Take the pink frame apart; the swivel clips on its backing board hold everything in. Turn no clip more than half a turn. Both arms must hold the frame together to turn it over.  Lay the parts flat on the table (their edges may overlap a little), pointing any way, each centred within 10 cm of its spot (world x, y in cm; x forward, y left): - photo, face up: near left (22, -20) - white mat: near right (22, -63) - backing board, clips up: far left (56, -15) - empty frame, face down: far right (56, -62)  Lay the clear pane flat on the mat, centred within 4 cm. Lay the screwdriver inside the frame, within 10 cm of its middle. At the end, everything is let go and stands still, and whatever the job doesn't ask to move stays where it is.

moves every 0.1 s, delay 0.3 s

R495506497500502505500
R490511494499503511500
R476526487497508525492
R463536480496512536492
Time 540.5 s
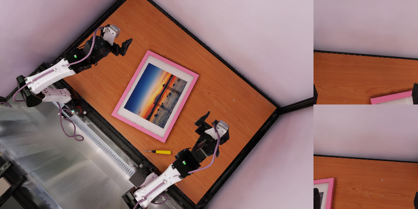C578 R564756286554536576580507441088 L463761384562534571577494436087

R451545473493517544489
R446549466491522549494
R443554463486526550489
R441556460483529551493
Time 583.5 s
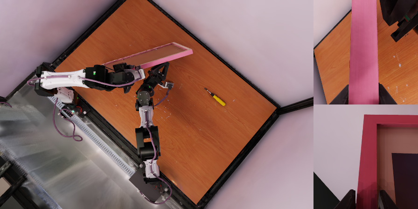C578 R513768353562466571482582555020 L474770346545568558526552418020

R505506494 L507510495503504503490
R503504496 L505508496502504503490
L503504498502503503490
R498499501 L501503500502502502490
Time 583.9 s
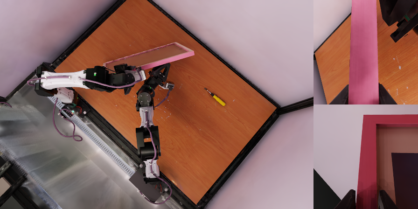C578 R514768352564465569483581557020 L476771345546567558525553419020

R497500502499498498490 L500504500501501503490
R496500503498498498490 L499504500
R495500504498498498490 L498503500
R495500504498498498490 L498503500
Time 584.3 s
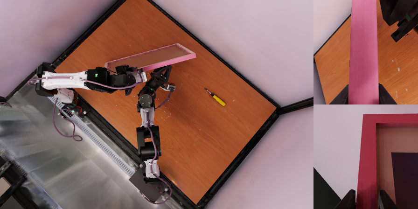C578 R516769350564464568484580558020 L477771345548567557523553419020

R495500503498498498490 L498503501
R496500503 L498503501
R496500503 L498503500
R496499503 L497502500
R495499503 L497502500
R496499502 L497501500
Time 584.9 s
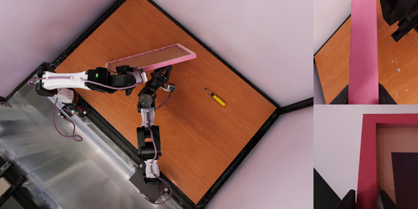C578 R516769350564464568484580557020 L477772345547567557523554419020

R496498502 L498501499
R496498502 L498501499
R496498502 L498501499
R497498501500499499521 L498501499
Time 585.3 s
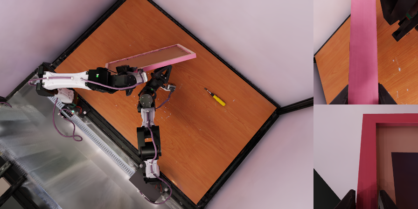C578 R516769350564465568484581557020 L477772345547567558523554419020

R497498501500499499521 L498501499
R497498501500499499520
R506502499499503501500 L499499495
R519503493499507503500 L501499491497504498490
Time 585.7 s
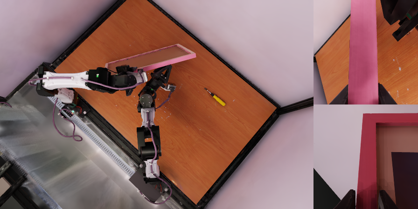C578 R514769351562464570484581557030 L477772346545567559523555420020

R524503489499508503500 L502499491497504498490
R534504479498510502500 L502499491497504498490
R543505470497512501500 L502499491497504498490
R547506462489514497500 L501499493498503498490
